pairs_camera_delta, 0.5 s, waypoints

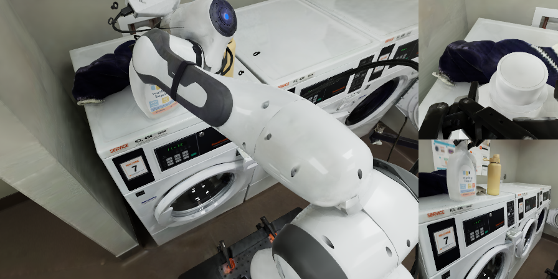R -185 -284 691, -62 -18 76, 70 -57 43, 88. Camera 641, 0 -60 -80

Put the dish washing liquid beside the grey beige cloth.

position x=+1 y=+1 z=-1 rotation rx=+0.0 ry=+0.0 rz=+0.1 grip=+1
